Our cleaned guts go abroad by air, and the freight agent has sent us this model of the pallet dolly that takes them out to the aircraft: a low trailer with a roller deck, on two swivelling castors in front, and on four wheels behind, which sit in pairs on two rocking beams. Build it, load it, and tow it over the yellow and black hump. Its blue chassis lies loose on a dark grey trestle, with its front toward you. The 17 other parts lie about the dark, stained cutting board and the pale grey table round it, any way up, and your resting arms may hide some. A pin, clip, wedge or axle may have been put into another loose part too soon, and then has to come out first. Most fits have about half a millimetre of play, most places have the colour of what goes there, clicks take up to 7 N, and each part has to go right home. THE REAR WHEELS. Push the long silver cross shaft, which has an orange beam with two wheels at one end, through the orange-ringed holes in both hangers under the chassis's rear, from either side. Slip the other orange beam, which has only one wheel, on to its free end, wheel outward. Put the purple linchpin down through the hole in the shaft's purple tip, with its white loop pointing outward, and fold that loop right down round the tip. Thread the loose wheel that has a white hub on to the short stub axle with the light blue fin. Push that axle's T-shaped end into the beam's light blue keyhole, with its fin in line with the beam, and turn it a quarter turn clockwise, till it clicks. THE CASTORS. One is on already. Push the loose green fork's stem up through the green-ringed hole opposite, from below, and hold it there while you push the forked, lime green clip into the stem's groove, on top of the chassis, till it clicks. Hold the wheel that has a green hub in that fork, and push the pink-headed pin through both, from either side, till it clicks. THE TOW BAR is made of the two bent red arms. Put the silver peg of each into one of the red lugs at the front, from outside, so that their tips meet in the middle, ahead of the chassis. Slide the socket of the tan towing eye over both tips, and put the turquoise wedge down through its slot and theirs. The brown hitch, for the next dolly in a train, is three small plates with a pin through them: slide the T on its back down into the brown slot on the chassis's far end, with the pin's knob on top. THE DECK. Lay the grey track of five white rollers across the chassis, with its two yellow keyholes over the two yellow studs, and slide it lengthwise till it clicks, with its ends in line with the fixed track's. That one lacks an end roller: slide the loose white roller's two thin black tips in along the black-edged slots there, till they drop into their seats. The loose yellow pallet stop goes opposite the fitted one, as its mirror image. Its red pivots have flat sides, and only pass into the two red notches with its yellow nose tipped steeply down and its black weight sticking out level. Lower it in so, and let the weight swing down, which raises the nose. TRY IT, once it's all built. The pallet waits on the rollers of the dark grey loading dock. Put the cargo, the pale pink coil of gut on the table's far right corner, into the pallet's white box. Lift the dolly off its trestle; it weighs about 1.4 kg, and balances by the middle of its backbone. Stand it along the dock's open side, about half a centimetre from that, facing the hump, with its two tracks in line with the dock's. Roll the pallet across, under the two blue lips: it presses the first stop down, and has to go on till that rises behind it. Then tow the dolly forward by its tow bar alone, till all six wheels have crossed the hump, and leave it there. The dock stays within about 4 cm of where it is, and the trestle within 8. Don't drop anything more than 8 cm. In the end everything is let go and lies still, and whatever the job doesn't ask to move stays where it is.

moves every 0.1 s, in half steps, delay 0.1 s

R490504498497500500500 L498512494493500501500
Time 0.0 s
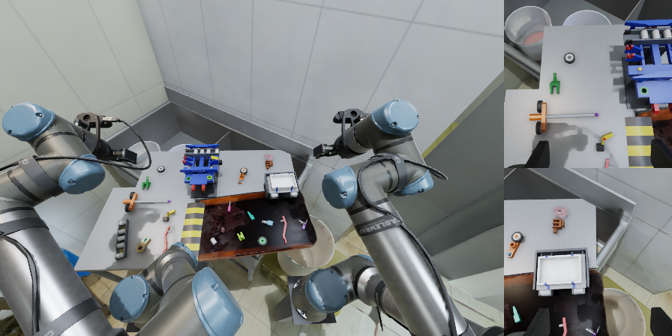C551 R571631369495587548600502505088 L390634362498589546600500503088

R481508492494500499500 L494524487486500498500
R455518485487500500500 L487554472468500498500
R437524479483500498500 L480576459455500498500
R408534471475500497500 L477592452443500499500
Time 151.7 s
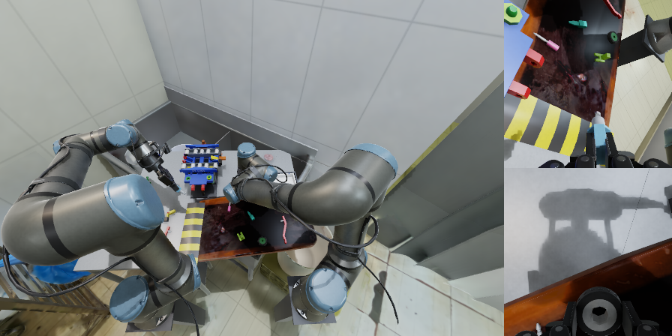C551 R496725391500600501598501478043 L426685363568560458518431430011

L569572445497472400490
L573576444500462405490
L569570452502462429490
L563560460503466449490
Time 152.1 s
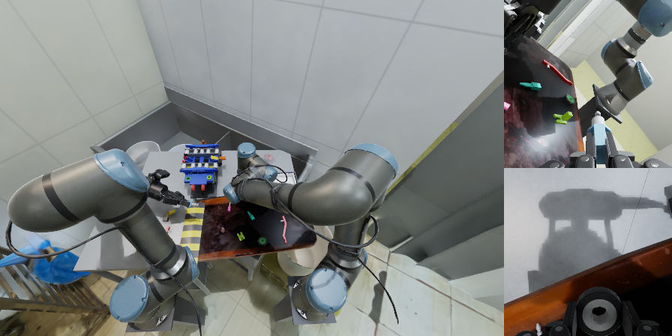C551 R496725391500600501598501478043 L437696354595515473491428431011

L544542475501480476490
L532528482500488487490
R495490494501500502490 L513512494
R490480488501500504490 L507506497
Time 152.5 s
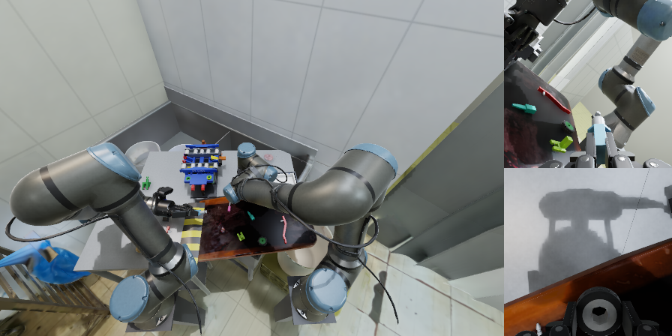C551 R496725390499600501598501478043 L445704349599498485488431429011

R473460463508494527490
R458446441513490548490
R441436417523478576490
R432438406527470591490
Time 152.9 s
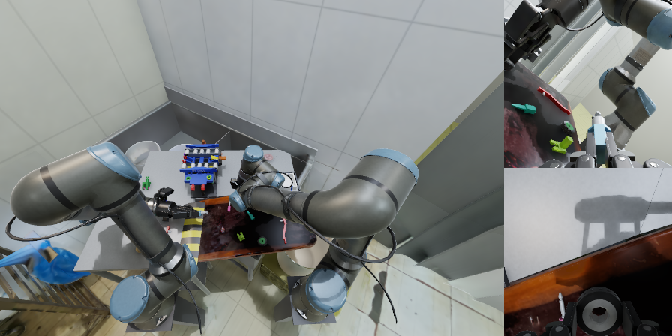C551 R489716381473596508595528485043 L445704349599498485488431429011

R431448404531462593490
R456468435523474561490
R459478443523474554490
R473484460516482539490
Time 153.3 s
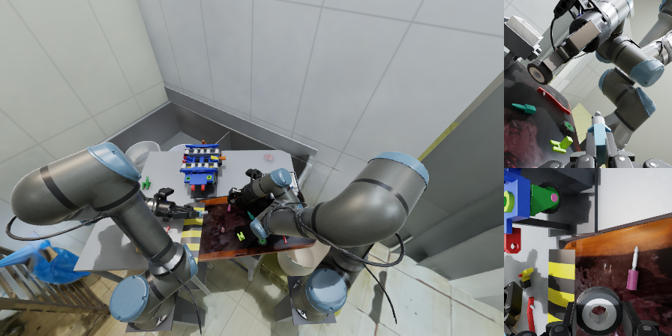C551 R479709368433573513574567508043 L445704349599498485488430429011

R457482440523470551490
R472488459518478535490
R457486440528470547490
R472488459519478533490
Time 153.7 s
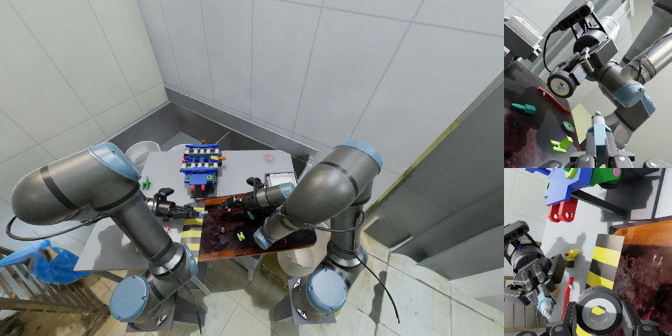C551 R472705359413549509550582528043 L445704349599498485488430429011

R454492442524472540490
R442492441526472538490
R442500444521476532490
R460506466511486517490
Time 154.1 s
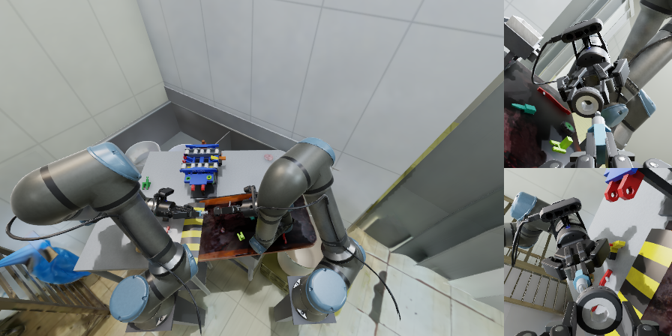C551 R464703349403525499522585548043 L445704349599498485488430429011

R483506488
R491504495
hold
hold
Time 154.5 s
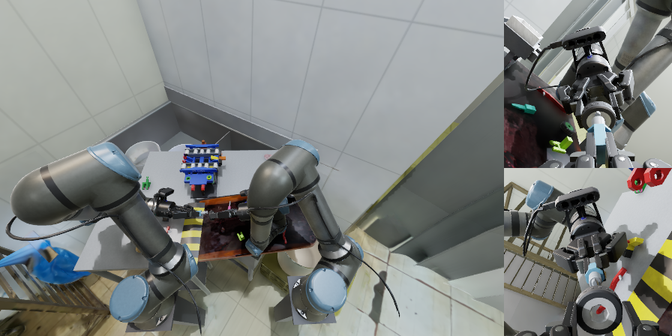C551 R460703346402521496516585551043 L445704349599498485488430429011

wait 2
R498496507
R494492512500502500490
R493486516
R492486519
R494490512
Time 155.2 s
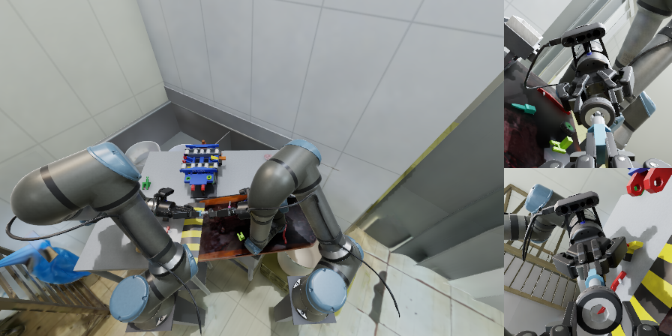C551 R459702348402521497516585551043 L445704349599498485488430429011

R499494506
hold
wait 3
R500500500498502501490
hold
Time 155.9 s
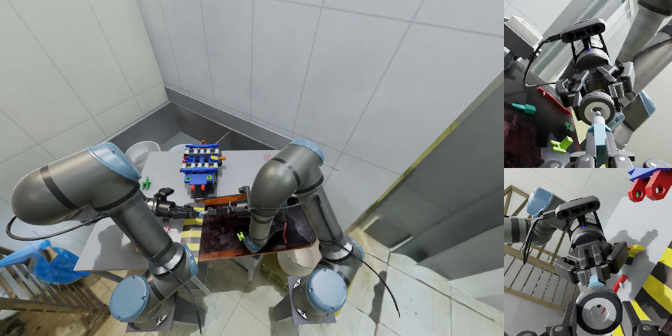C551 R458701349402520497516585551043 L445704349599498485488430429011

R496502501
R494502499
R492502499
R490502500
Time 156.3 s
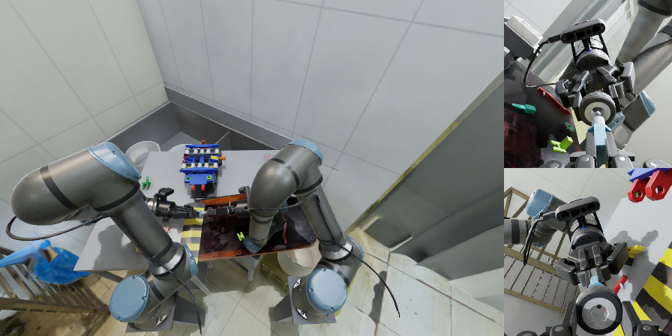C551 R458701349402520497516585550043 L445704349599498485488430429011

R488504502
R487504500
R487504500
R487504500
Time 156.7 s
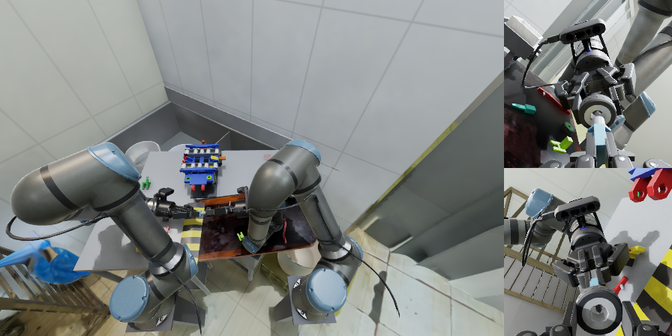C551 R456701349402520497516585550043 L445704349599498485488430429011

R487504500
R487504500
R490502500
R493502501
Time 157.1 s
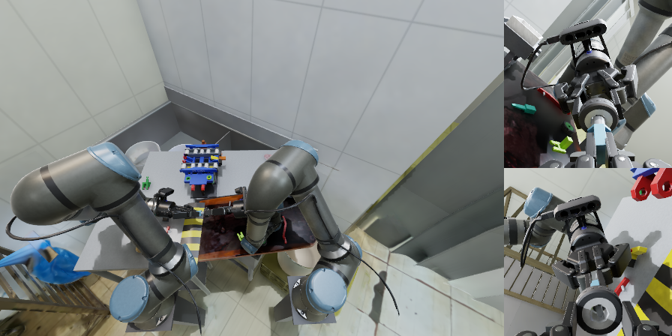C551 R454702349402520498516585550043 L445704349599498485488430429011

R494502499
R496502501
hold
hold
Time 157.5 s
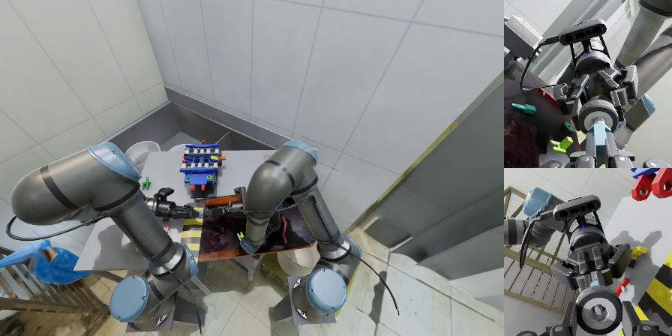C551 R453702349402520498516585550043 L445704349599498485488430429011

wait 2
R494502499
R490502500
R486502498
R484502500
R487504500
R490502500
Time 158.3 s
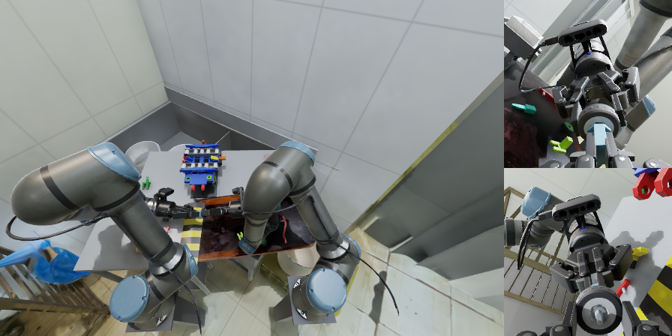C551 R451703349402520498516585550043 L445704349599498485488430429011

hold
hold
hold
hold
R500500500501502502520 L493496503
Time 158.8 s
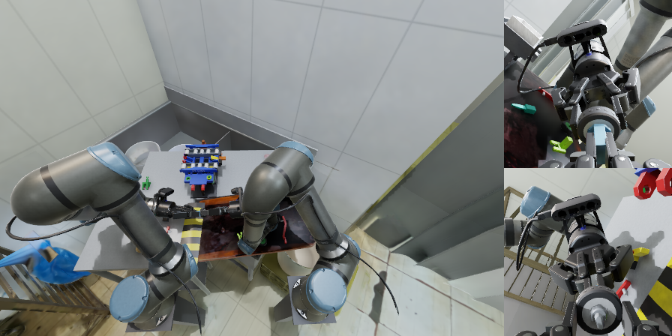C551 R450703349402520498516585550043 L445704349599498485488430429011

R500500500501502502520 L486494508
R502500499501500502520 L468486518
R502502499500500500513 L454484526498502501490
R513498500 L435478544493502501490
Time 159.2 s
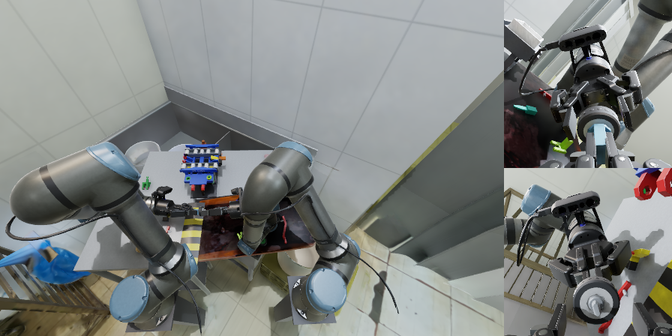C551 R450703349402519498516585550063 L441702352599498485488430429011

R522496502 L424478556486502501490
R541492500 L410478580477500500490
R551488500 L403480593470502501490
R544470501 L401486610464504500490
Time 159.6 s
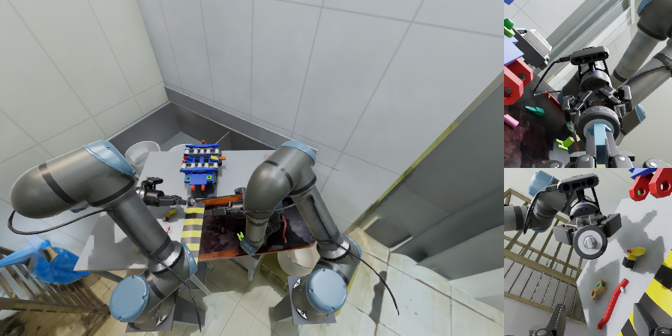C551 R455702349402520499516585550063 L428698363599497484487423437011

R528454500 L404492613460504501490
R511432501 L410500621456506502490
R504422499 L415504624454506504490
R497434500 L425512630450506504490
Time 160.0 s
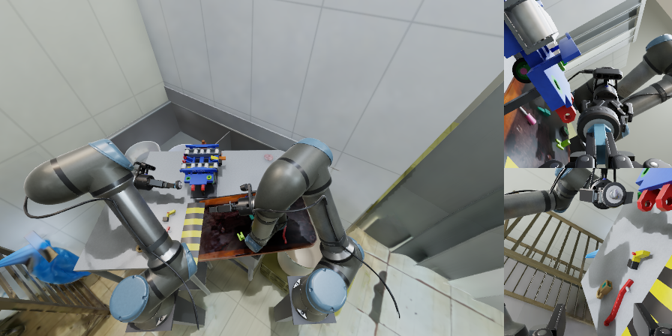C551 R460692350402520499516585550063 L408697387598493482487408463011

R493454498 L430516630448506503490
R493482501 L443524633447508504490
R496490501 L451530634447508504490
L474538621453508505490
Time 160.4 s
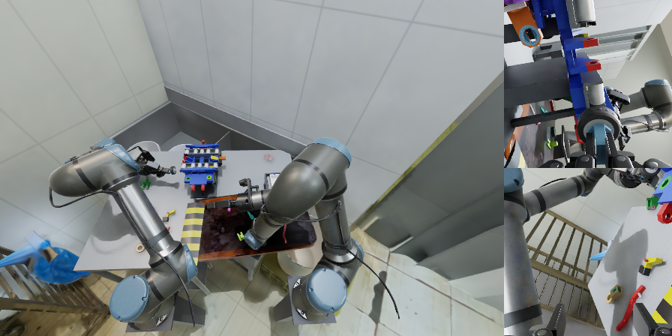C551 R459686349402520499516585550063 L398700408598490480488401491011

L491544607460506504490
L516542574473506504490
L528540554481504502490
L528528526490502500490
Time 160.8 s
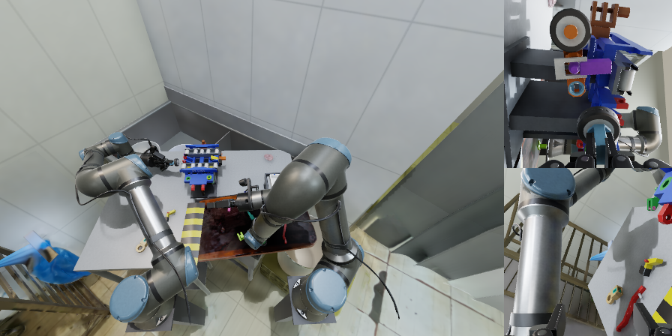C551 R459686350402519499516585550063 L398708427597488479491402516011

L521520517
L508508504
L504504502
hold
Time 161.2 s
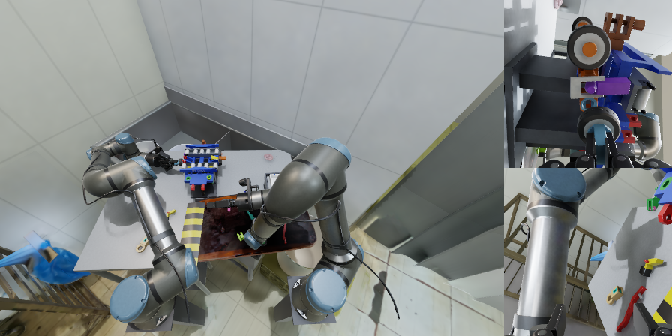C551 R459686350402519499516585550063 L401711429597487479491402518011

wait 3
L504500502501500504490
L508502501501498507490
L515502503502498512490
L518502503502498512490
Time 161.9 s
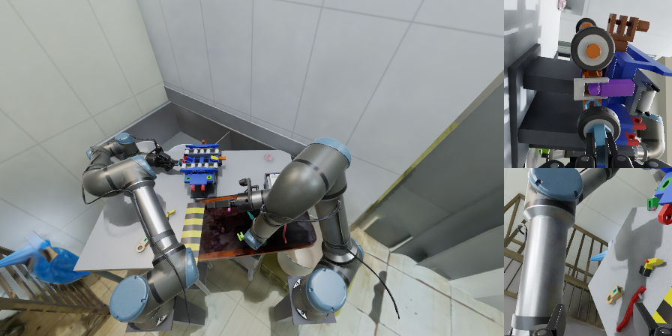C551 R459686350402519499516585550063 L402712429597491480494402518011

L515502503502500512490
L511500501501500507490
L508498501
L508498501
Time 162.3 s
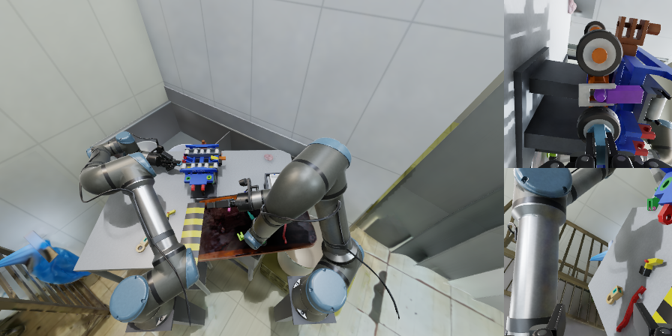C551 R459686350402519499516585550063 L404712429598496480499402517011

L508498501
L511496501
L511496501
L511496501
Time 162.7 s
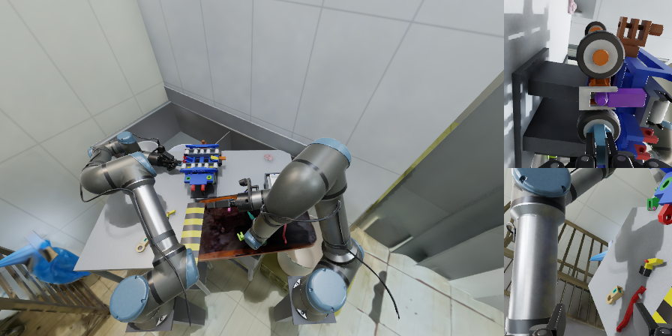C551 R459686350402519499516585550063 L406712429598496480499402517011

L508498501
L508496501
L506496501
L503496500
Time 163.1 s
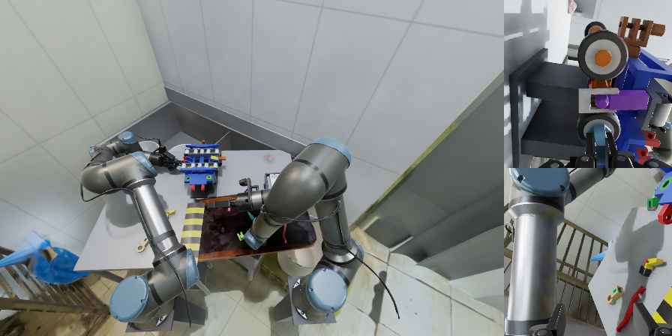C551 R459686350402519499516585550063 L407712429598496480499402517011

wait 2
L504498502
L506498501
L508498501
L508498501
